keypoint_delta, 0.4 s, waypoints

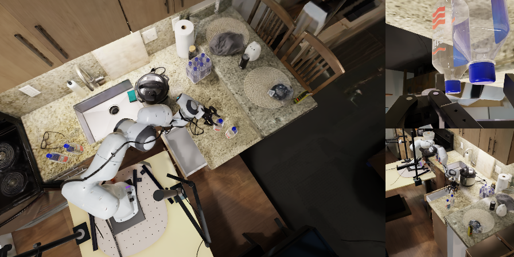R 181 1271 454, 78 57 -25, 31 -1 95, 62. Camera 1458, 0 96 30, 100 0 0

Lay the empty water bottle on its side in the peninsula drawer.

R521518504502499502499501503
